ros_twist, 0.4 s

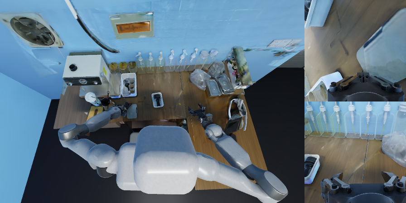R 416 -340 213, 79 21 -58, 25 -97 0, 89. L 496 207 7, 54 -37 -76, -62 44 -65, 0. Camera 44 -6 1276, 35 1 -94, 1 -100 0

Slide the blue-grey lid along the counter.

right_twist: {linear: {x: 0.000, y: 0.000, z: 0.000}, angular: {x: 0.00, y: 0.00, z: 0.00}}
right_gripper: {position: 0.089}
left_twist: {linear: {x: -0.083, y: -0.007, z: 0.000}, angular: {x: 0.00, y: 0.00, z: 0.00}}
left_gripper: {position: 0.000}
